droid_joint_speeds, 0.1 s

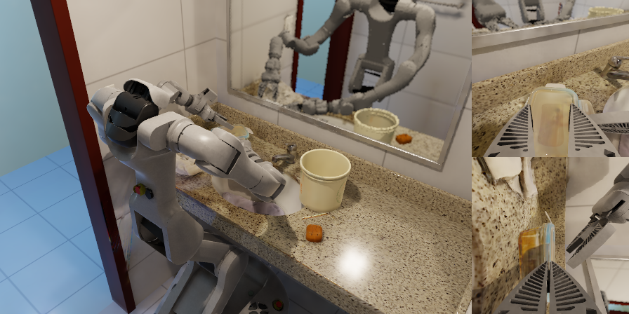R joints -43 -17 -75 -57 -47 13 -18, 619 217 71, 52 84 -14, 7 12 99, 1. L joints 71 29 -5 -106 2 64 -48, 658 288 118, 68 -34 -65, -44 -90 0, 73. Camera -623 -839 1087, 63 53 -56, 64 -77 0

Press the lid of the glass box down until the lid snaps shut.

[-0.01, -0.04, 0.01, -0.09, 0.01, -0.03, 0.04, 1.00, 0.00, 0.00, -0.01, 0.00, -0.01, 0.00, 0.00, 0.38]
